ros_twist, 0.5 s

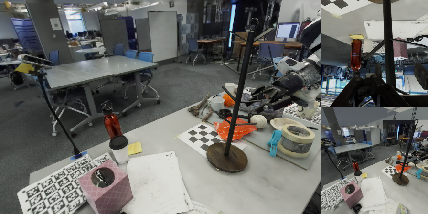R 634 -124 251, 45 72 -53, -85 53 1, 55. Camera 440 469 542, 70 -55 -46, -64 -77 -6

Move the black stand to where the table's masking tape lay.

twist: {linear: {x: 0.001, y: 0.000, z: 0.000}, angular: {x: 0.00, y: 0.00, z: 0.01}}
gripper: {position: 0.055}
